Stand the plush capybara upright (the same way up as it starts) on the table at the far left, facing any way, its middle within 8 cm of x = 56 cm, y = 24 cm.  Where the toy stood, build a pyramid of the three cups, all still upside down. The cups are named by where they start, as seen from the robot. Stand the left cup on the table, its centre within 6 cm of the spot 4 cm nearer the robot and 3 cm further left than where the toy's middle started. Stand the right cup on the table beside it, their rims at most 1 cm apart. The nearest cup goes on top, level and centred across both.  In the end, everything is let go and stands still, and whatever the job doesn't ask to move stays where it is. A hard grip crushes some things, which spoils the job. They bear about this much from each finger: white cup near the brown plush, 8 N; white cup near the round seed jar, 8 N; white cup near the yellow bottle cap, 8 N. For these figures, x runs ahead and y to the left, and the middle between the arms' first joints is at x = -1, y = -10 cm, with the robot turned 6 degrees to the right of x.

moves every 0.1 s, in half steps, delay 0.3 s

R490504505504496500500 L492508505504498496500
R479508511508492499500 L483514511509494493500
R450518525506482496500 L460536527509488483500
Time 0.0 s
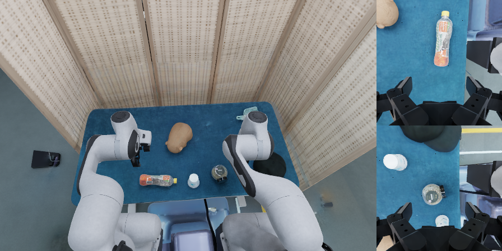C557 R565739360502600497502497400085e568653244 L440739359503600496505496400085e443652243

R424532535504472494500 L437558536508482472500
R391548549503460492500 L414584550507476460500
R369564563499452490500 L400604563505472452500
R359572573497448490500 L389616573505468450500
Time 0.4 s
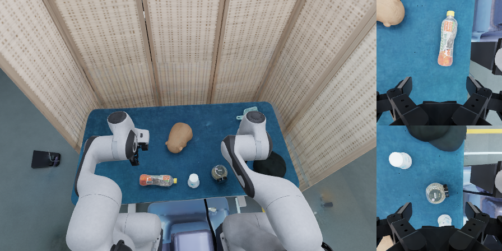C557 R562738362503600501506500400085e568652245 L437740362506600501508500400085e442652245

R354572580495446490500 L385620578505468450500
R356568587495446490500 L380616586507468452500
R358566591497446488500 L380612592509470455500
R360564593499446488500 L379612596513470459500
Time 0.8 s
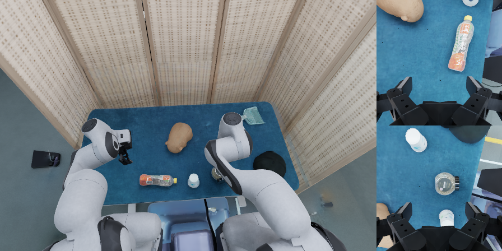C557 R544744369507600506528504404085e567649254 L424752369529595510524503403085e437648256

R358566593499446488500 L377614598513470461500
R356566593501446488500 L384612592515474463500
R356566591501446488500 L386608589514476465500
R354568590503446490500 L397598575514480471500
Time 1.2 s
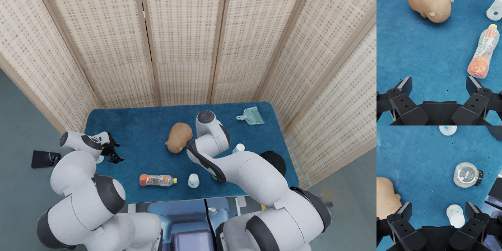C557 R524752380510599509552503414085e563645274 L407765380550583525542502409085e431646282

R352568590503446490500 L410586564514484475500
R358566589503448492500 L435564548511490483500
R364564585503450492500 L455544539511494487500
R383556574502458494500 L476522528509496493500
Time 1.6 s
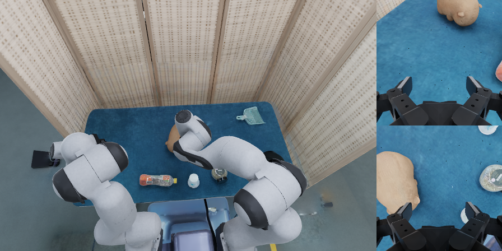C557 R503759392513598516572502431085e556647293 L392778390559570539555500417085e426653311

R399550565502464494500 L491508521506498494500
R427538549502474496500 L497502516506500496500
R447528537502480496500 L499502512506500498500
R468518526502486498500 L499504510
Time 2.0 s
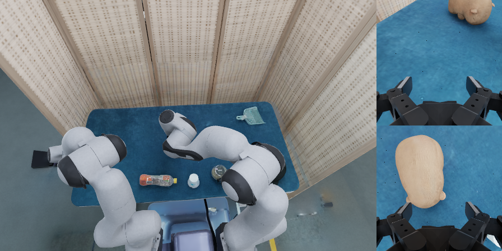C557 R485767402512597521586501449085e550653310 L385785395561566543559499419085e422661322

R483512517500490498500 L499504508
R489510511500494498500 L500506506
R493510510 L498506502
R493512508 L498508500
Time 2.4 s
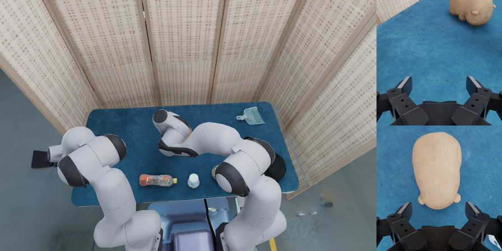C557 R478770406511597523590501457085e546657316 L385785396562565544559499419085e421661323

R493512508 L498506500
R494512506
R494510506
R496506504
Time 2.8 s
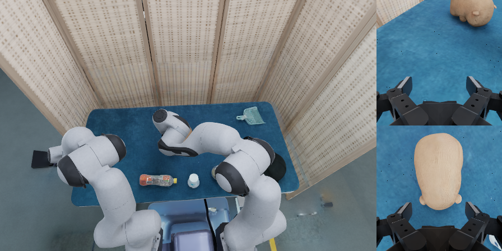C557 R477769407510597523591501457085e546657317 L385785396562564545559500419085e421662323

hold
hold
R504496498
R504496496
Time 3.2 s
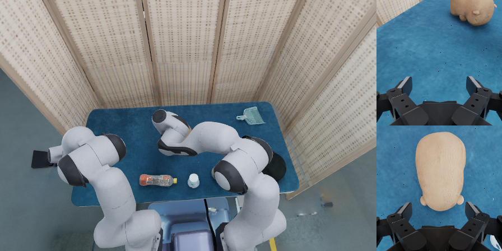C557 R476771408511597523591500459085e545658318 L385786396562564545559501419085e421662324

R504496496
R504498496
R504498496
R504498496
R504496496
R504496498
R504508498
R504518498500498500500
R506548496
R506580496500496500500
R504606496
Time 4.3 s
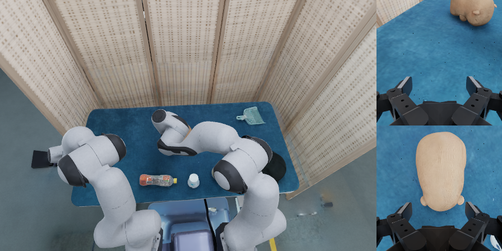C557 R476771408511597523591500459085e545659319 L385786396562564545559501419085e421662324

R498622496
R494612496
R492596497500502506500
R492574497502502506500
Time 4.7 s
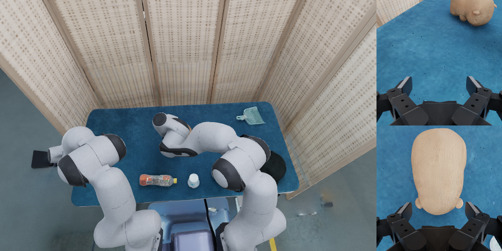C557 R478779408513596524592497461085e544661321 L385786396562564545559501419085e421662324

R492560499502502506500
R492546499502502506500
R492540499502502506500
R496532500502504506500
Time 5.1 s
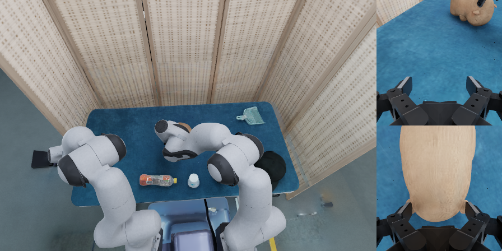C557 R479793407513597523593497462085e541665327 L385786396562564545559501419085e421662324

R496526500502504506500
R498524498500504504500
R498520498500504504500
R498520498500504504500
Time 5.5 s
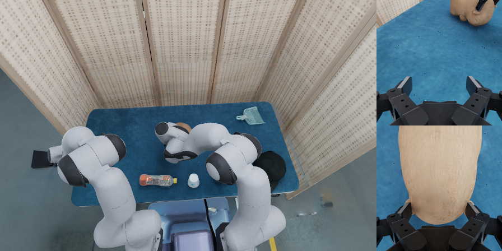C557 R478796407512596524593498463085e541667328 L385786396562564545559501419085e421662324

R496520498500504504500
R496520498
R498516498
R498514498
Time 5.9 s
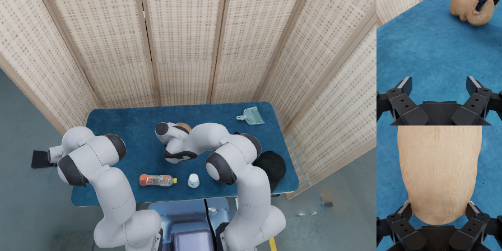C557 R478796407512596524593498462085e540667328 L385786396562564545559501419085e421662324

R498512498
R500510498
R500506498
R500506498
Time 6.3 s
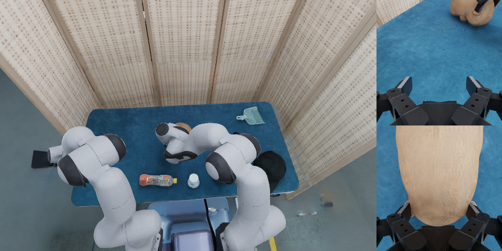C557 R478797407511597524592499461085e540668329 L385786396562564545559500419085e421662324

R500504498
R498504498
R500504498
R498504498
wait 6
R500502498500500502460
R500502498500500502460
R500502498500500500460
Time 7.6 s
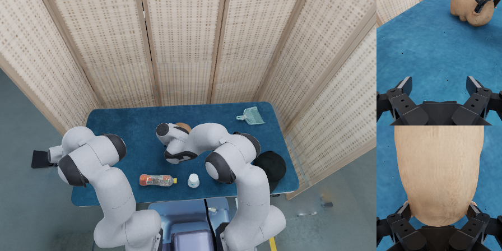C557 R478798407511597524592499461085e540668329 L385786396562564545559500419085e421662324

R500504498500498500460
R500504498500498500460
R500502498500498500460
hold
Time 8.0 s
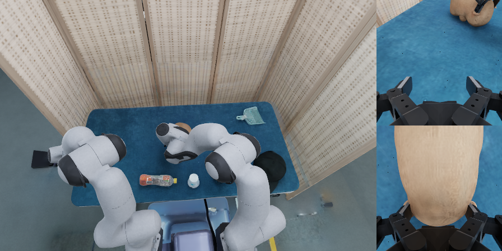C557 R478798407511597524592500461081e540668329 L385786396562564545559500419085e421662324

hold
R500492498
R500482498
R500450498
R500418498
R500382496
R500350496
R506342494
R509346493
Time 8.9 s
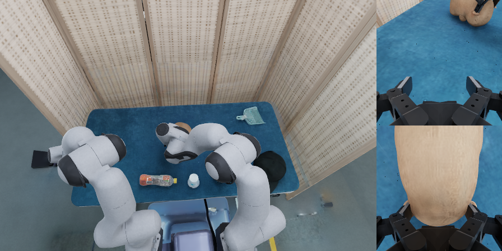C557 R477796407510596524592500461081e541667328 L385785396562564545559500419085e421662323

R511376489
R511406487
R511436485
R511454485494498500490
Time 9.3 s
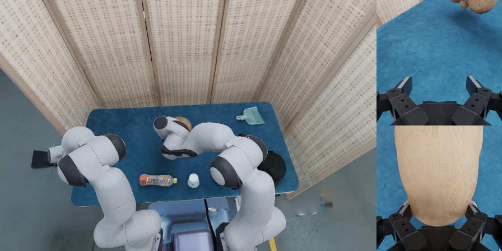C557 R476781408510596526592501461081e543662322 L385785396562564545559500419085e421662323

R509462485494498500490
R509462485494498500490
R507462484494498500490
R507462484494498500490
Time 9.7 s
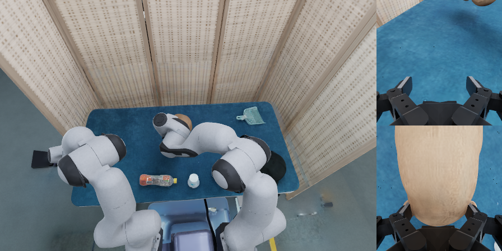C557 R477776409510596526592501461081e544659319 L385785396562564545559500419085e421662323

R507464488
R507468492
R506480494
R504494496
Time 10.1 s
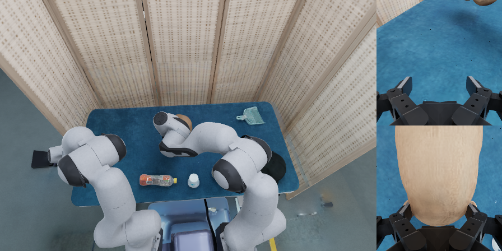C557 R477774408510597524592500461081e545659319 L385785396562564545559500419085e421662323

R502506496
R502512496
R500510500
R498506502
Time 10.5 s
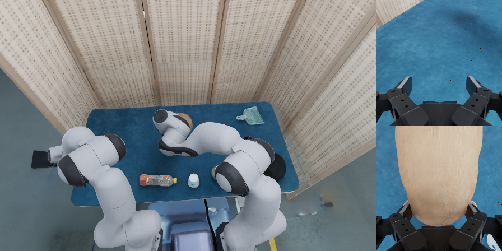C557 R478770407510597524592500461081e546657316 L385785396562564545559500419085e421662323

R496502506
R494502506
R494502506
R494502506
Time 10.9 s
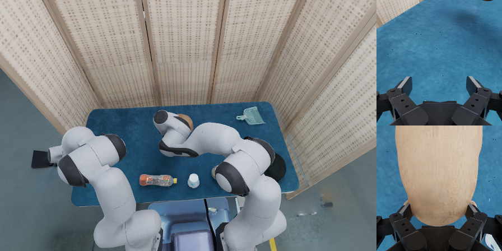C557 R478771406511597523592499461081e546657316 L385785396562564545559500419085e421662323

R496502506
R496502506
R498502504
R498502504
R498502504
R488494501500496500490 L490498497
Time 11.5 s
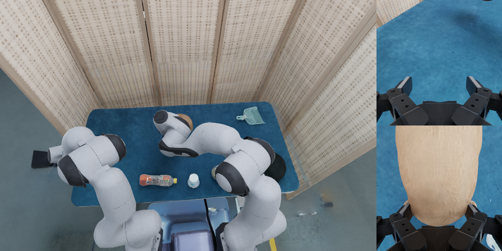C557 R478771406510597524592500462081e546657316 L385785396562564545559500419085e421662323

R478486501500492500490 L480494497
R440470494500480500490 L451486491
R407456486500466500490 L421478485
R365460477500452498490 L383474480
R340470471498444498490 L355472474
R326486468496438496490 L347490476
R321500472496436494490 L351512478496504496500
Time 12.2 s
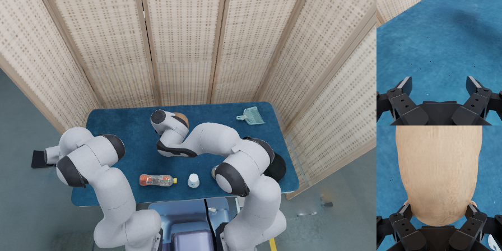C557 R471767406506596526596502471080e545657316 L380784394561565546559501419085e419662323

R323506478498434494490 L379538486494506496500
R325508484500434494490 L404554494494506496500
R332518489502436494490 L436556502494508496500
R338526491502440494490 L458550505496508496500
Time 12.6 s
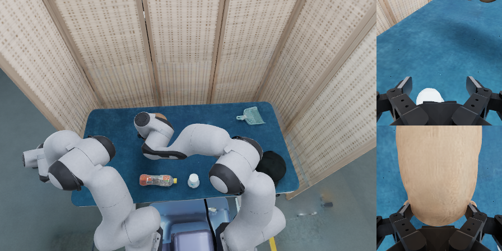C557 R446763399497597526600503501080e539661319 L359778389559564548561503421085e411665322

R370558497505452492490 L475534508500508496500
R400588503505464492490 L485522509502506496500
R439612510504478494490 L489514509502506496500
R467622514504486494490 L491510507502506496500
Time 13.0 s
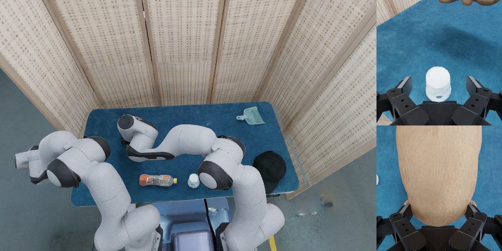C557 R423766395489597523595503532080e530671325 L349783387560566546561501421085e405672326

R483604519506492496490 L491510507502506496500
R489582517506494496490 L491510507502506494500
R487558515508496499490 L492512505502504496500
R485542513508496499490 L494514504
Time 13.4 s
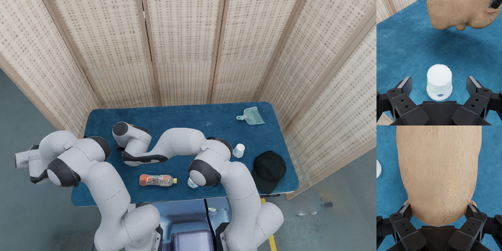C557 R414782393488597520591502541080e522682331 L349784388560566546560500420085e404674327

R483532511510496499490 L496510502
R483528509508498499490
R483516509508498499490 L502496502
R485514507508498499490 L502492502
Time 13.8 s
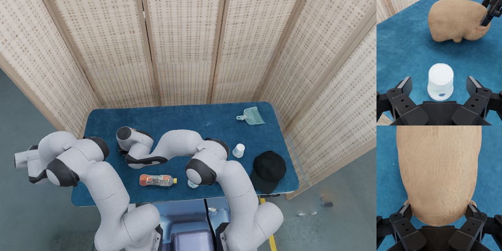C557 R415794394488597520590502543080e520688333 L348786388562564545559499419085e402676328

R486512505506498498514 L502492500
R488510505506498498505 L502494500
R488510505506498498505 L502494500
R488508505506498498500 L502494500
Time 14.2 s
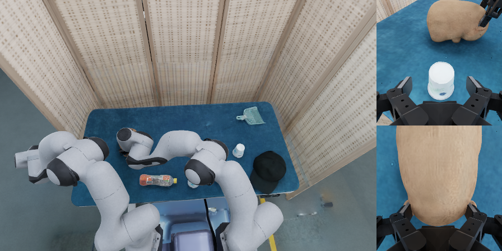C557 R414795395488597520590502543080e519689333 L347786388562564544558500419085e401677329

R488492505506500498500 L502494500
R492478503 L502494500
R496440502 L502494500
R502404502 L504496498
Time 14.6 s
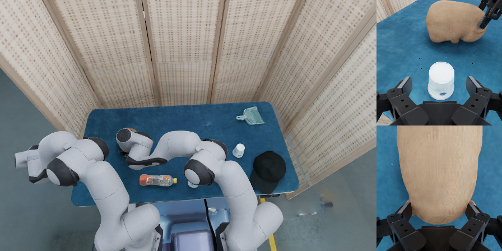C557 R413796395488597522590501544085e519690333 L347786388562564544558500419085e401677329

R514376499500502496500 L504498498
R527358492496504494500 L504500498
R563380486489512491500 L504500498
R597412484481520491500
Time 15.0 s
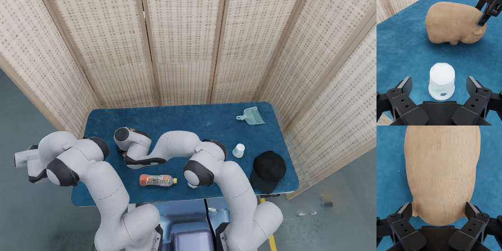C557 R410790397487596524590501544085e518689332 L347786389562564545558500419085e401677328

R641456485473532488500
R676492482467540488500
R696510475465546490500
R704512470463550489500
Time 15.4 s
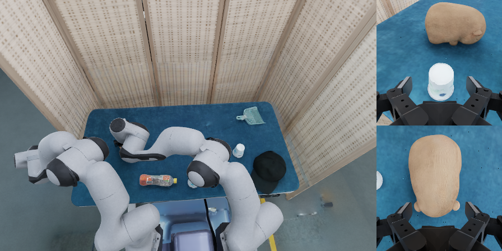C557 R414773399490597524593501537085e522681330 L348786388562564545558500419085e401676328

R705508462462552491500
R703500457462552493500
R699498455462552497500
R698498453464552500500
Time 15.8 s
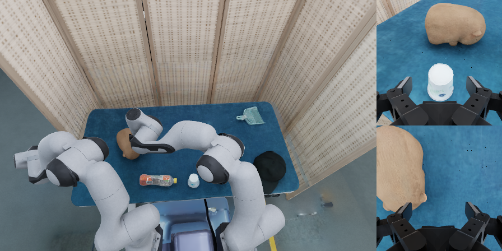C557 R438776402497599510599501514085e532674331 L348785388562564545559500419085e402676328

R696498453464552502500
R694500453464552502500
R690500453464552506500
R685500454465550508500
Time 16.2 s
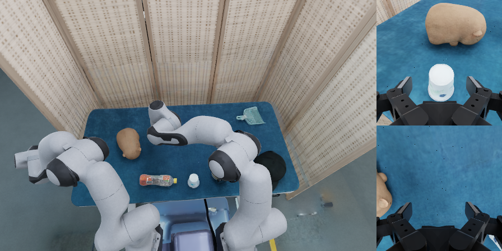C557 R464778404497600494599502488085e544668330 L348785389562564545559500419085e402676328

R685500454467550512500
R683500454467548512500
R681500454469548516500
R675498456469548518500
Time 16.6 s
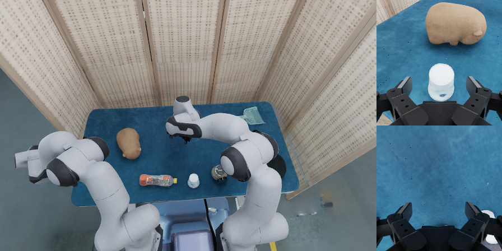C557 R489779404490598480592501460085e555663328 L348785388562564545559500419085e402676328

R671498457470550522500
R665498457472550524500
R661498459476550526500
R657496460476550526500
